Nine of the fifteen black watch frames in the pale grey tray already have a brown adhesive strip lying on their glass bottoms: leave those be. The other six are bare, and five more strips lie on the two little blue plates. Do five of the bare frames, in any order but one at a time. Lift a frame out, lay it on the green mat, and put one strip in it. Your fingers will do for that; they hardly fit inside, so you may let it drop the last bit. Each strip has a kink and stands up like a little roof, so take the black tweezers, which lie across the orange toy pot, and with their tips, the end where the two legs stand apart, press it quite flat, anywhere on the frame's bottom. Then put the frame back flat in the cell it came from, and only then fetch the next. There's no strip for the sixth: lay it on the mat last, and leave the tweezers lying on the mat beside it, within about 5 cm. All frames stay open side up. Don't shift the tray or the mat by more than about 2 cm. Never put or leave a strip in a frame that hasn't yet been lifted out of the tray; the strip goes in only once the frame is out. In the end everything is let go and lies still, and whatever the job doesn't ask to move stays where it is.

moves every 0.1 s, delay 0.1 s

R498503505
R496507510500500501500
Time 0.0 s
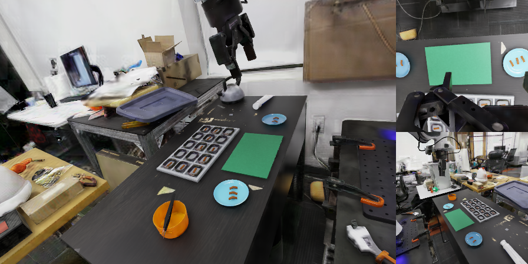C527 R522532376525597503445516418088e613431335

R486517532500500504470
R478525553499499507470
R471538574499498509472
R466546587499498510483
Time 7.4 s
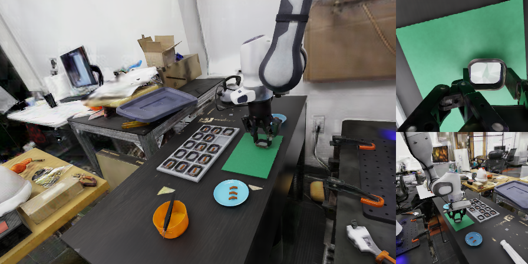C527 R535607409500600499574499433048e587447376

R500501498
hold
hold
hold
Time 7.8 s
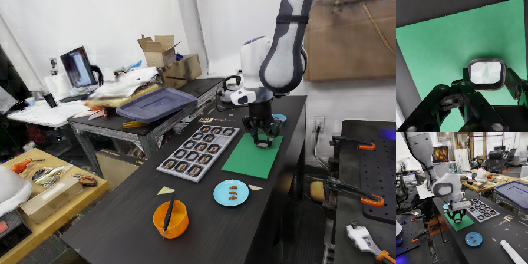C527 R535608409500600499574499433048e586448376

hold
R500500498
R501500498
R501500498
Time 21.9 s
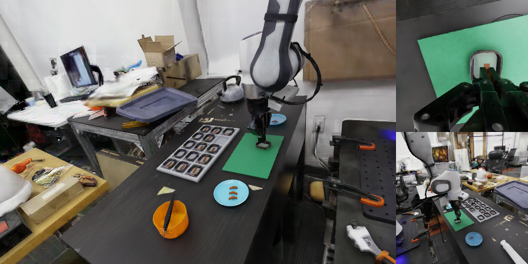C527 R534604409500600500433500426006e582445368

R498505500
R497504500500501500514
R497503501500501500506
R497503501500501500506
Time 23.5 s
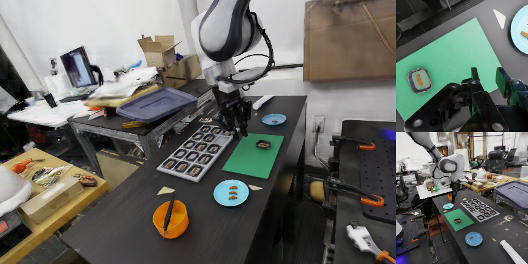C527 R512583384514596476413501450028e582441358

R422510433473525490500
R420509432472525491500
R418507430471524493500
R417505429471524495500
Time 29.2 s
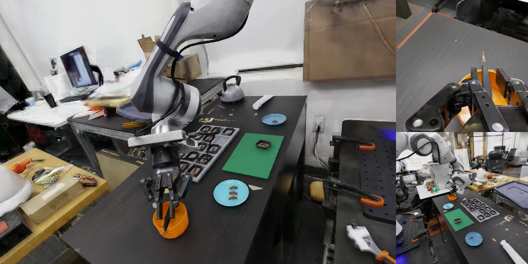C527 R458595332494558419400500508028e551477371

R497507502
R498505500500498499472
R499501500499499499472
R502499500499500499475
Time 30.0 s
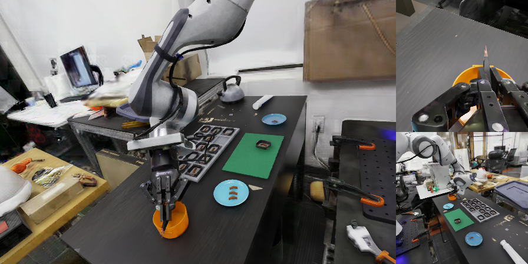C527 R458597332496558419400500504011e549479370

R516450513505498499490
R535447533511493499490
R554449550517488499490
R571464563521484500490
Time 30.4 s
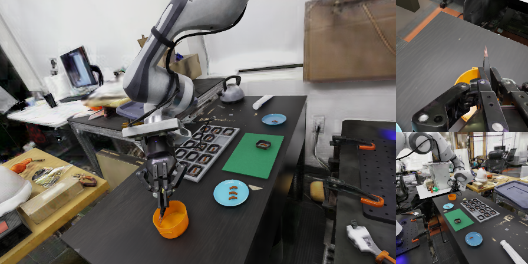C527 R460588338501563422400499498011e552473369

R581476569523483501490
R585486569523481503490
R587492567522480505490
R586494566521479507490
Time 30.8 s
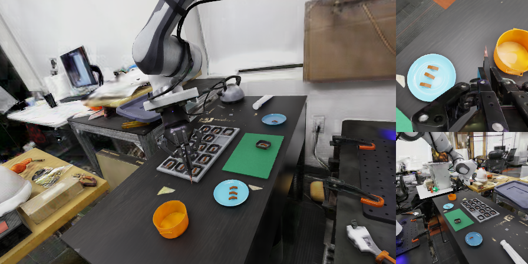C527 R481582364515581443403502477011e563459367

R583495566522479509490
R582495566522479512490
R582494564522478513490
R583496563521478514490
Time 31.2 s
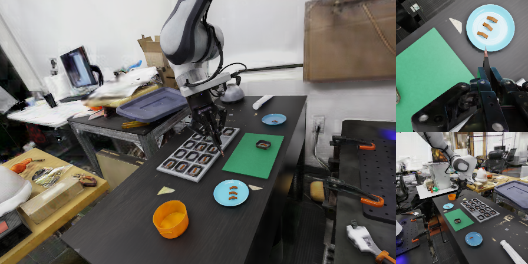C527 R498583385519591463408503460011e571450365

R583498562520477515490
R578507555518478515490
R572516549516479515490
R554523529512485512490
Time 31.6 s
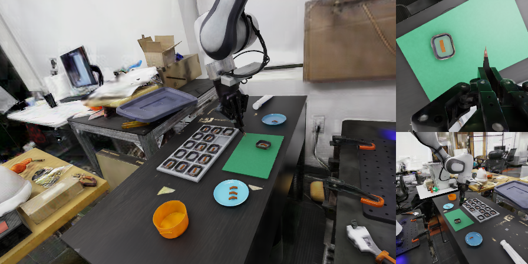C527 R521585410511599488420502440011e583443363

R537528513508489509490
R521523499504493506490
R510519494502495504490
R506513494502496503490
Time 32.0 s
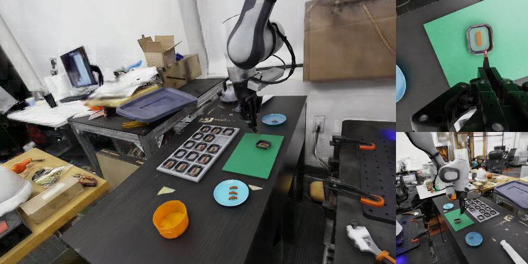C527 R529592415507600494424501435011e585442365

R505510495502497503490
R505506495502497503490
R505503494502498503490
R506501494501498503490
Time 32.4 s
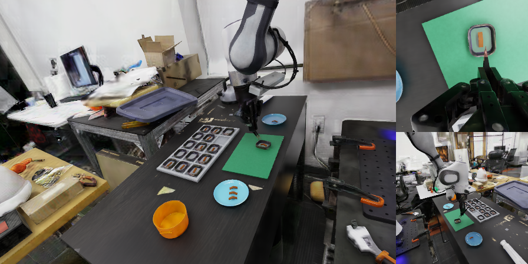C527 R529595415506600495425501434011e584444366

R506501493501498503490
R506501493501498503490
R506501493501498503490
R506500493
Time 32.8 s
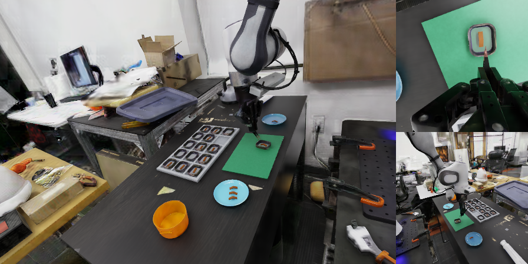C527 R529596415505600496425501433011e584444366

R504498495
R503495497
R501494499
R500495499
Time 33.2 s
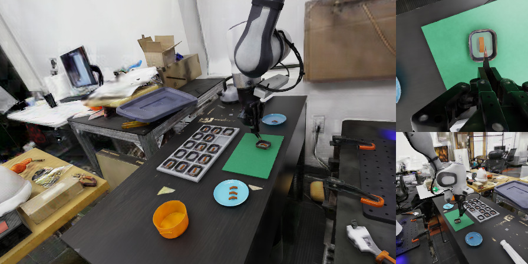C527 R530596414504600496426500432011e585443366

R499497499
hold
hold
hold
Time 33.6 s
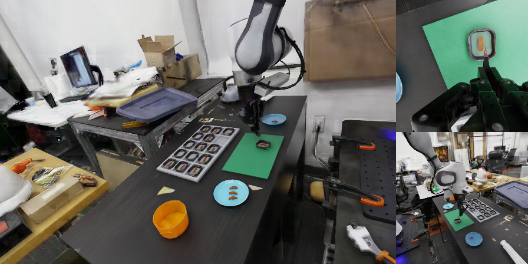C527 R530595414503600496426500432011e586442365

hold
hold
hold
hold
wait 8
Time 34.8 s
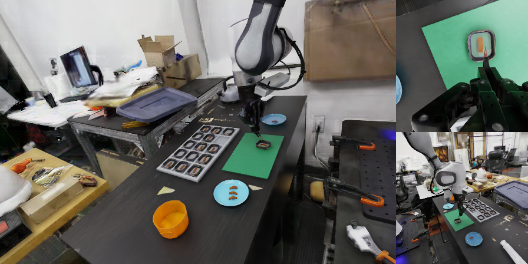C527 R530595413503600496426500433011e585442365

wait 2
R499500502
R500501502
R501503502501500501490
R503504502502500502490
R504505502503500503490
R504505502503500503490
R505506501503500503490
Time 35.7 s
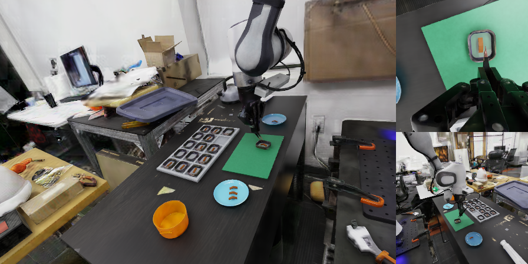C527 R530596413503600496426500432011e585443366

R506506500504501504490
R506506500504501504490
R507506500504501504490
R507506500504500504490
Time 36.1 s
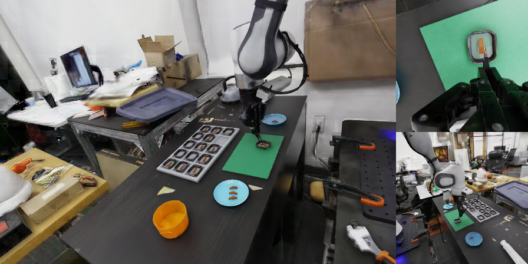C527 R531597413501600498426499433011e585443366

R506506500505498505490
R506507500505496505490
R506507499505491505490
R506508497504488504490
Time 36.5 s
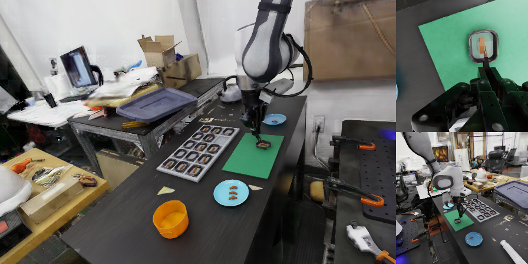C527 R530598413498600501428499431011e585443366

R507508496503485504490
R507508495502484503490
R508508495501489502490
R508508496501493501490
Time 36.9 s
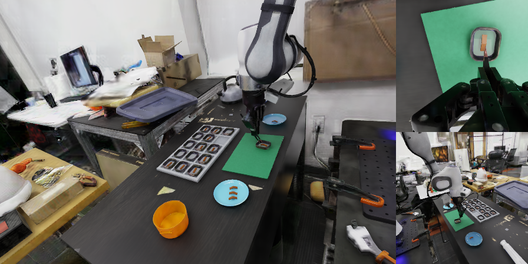C527 R530598413495600502438498421011e585443367

R509508496501497501490
R509508496
R509508496
R509508496
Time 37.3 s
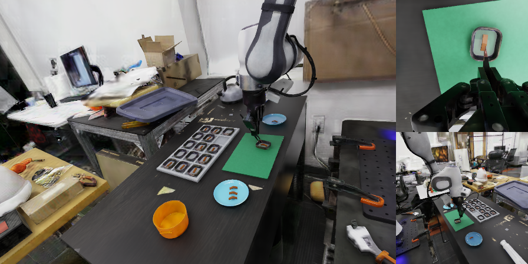C527 R529598413494600502441498419011e586443367

R509508496
R509508496
R505505498
R500502500
R500497500
R500492500
R501489500500502498490
R502487501499505496490
R503485502497511493490
R504485504495515490490
R504488505495515490490
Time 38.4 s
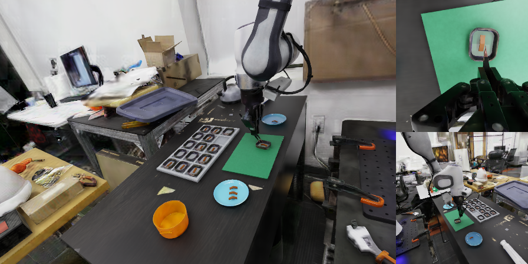C527 R530597413500600497436498424011e586443367

R504491506495515491490
R504495505497511494490
R503500503499508496490
R502503502500505498490
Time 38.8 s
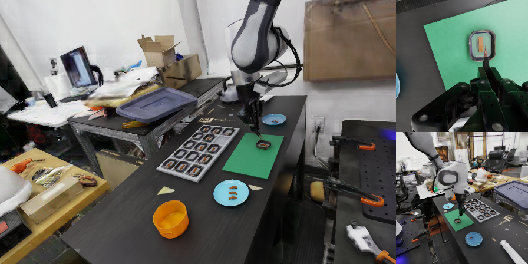C527 R530594414506600492428499430011e585443367

R502505501500504498490
R502505500503503501490
R502504500505503503490
R501503501505503503490
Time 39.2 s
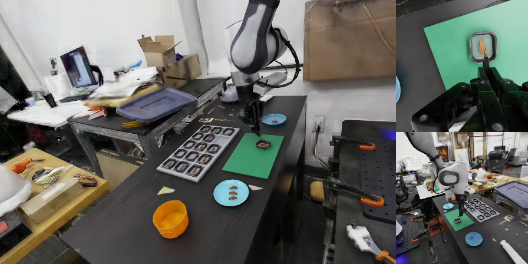C527 R530595414506599492428499431011e585443367

R503502500505503502490
R503501500504503501490
R503500500504503501490
R502500500503503501490
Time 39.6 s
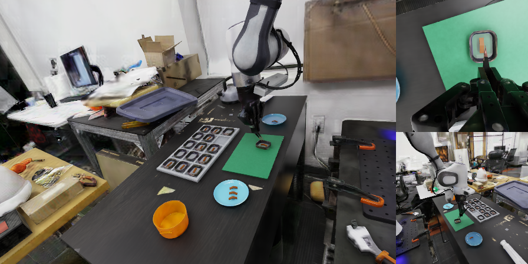C527 R530596414505600494427499432011e585444367

R503500500503502501490
R503499500
R503498500
R502497500
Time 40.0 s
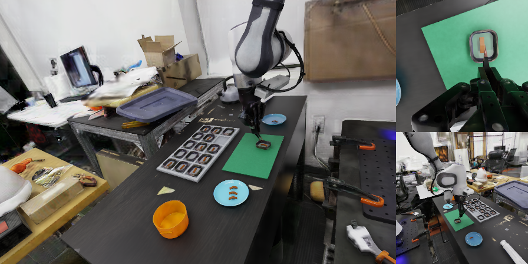C527 R531597414504600496426500433011e585443367

R501496500
R500496500
R500497500
hold
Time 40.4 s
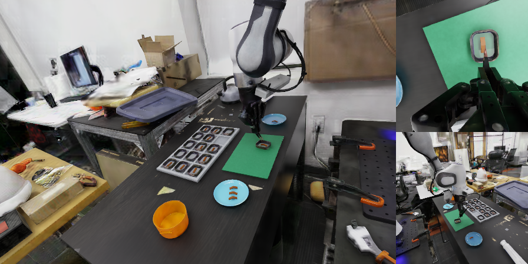C527 R531596414503600496426500433011e585443366

hold
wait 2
R501502499
R502503499
R502504499501500501490
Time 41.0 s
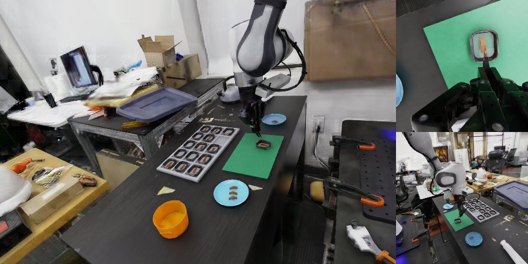C527 R531596414503600496426500433011e585443366

R502505499
R501505499
R501505500502500502490
R501505500502500503490
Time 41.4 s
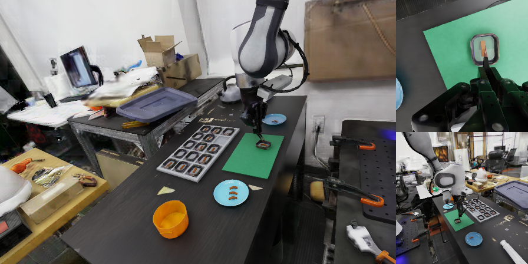C527 R532597413503600497426500433011e585443366

R501505500502500503490
R501506500502500503490
R501506500503500503490
R500507500503498504490
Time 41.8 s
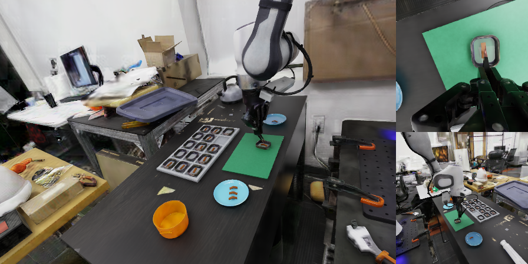C527 R532598412501600499426500433011e585443366

R500508500503495504490
R500508500503491504490
R500508499502486503490
R499508499502483503490
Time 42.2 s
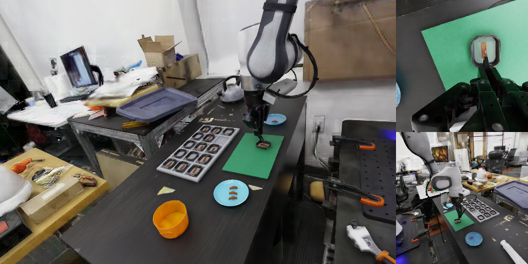C527 R532599412498600502430500429011e586443366

R499508499501482502490
R500508499500487502490
R501507500500492501490
R502507500499495501490
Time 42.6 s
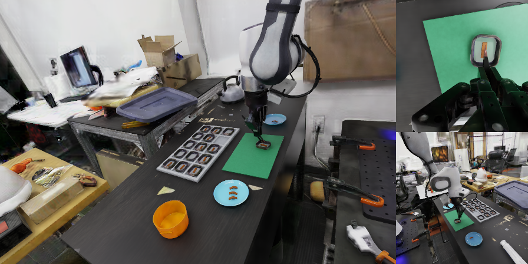C527 R532599412496600503439500421011e586443366

R502507500499496501490
R502507500499497501490
R502507501
R502507501
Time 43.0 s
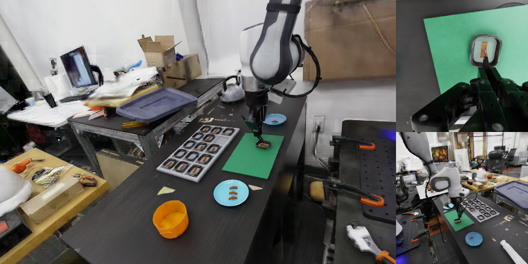C527 R532599412496600503440500420011e586443367

R502507501
R502507501
R502507501
R502507501
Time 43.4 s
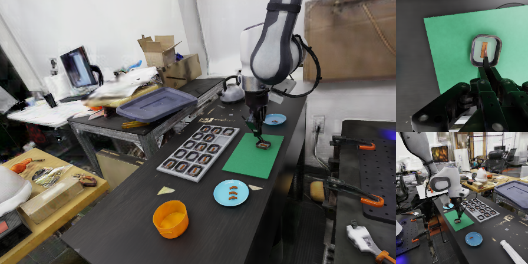C527 R531599412495600503441499419010e586443367

R502507501
R501505500
R500502500
R501497500
R501492500
R501488500
R500483500
R500479499
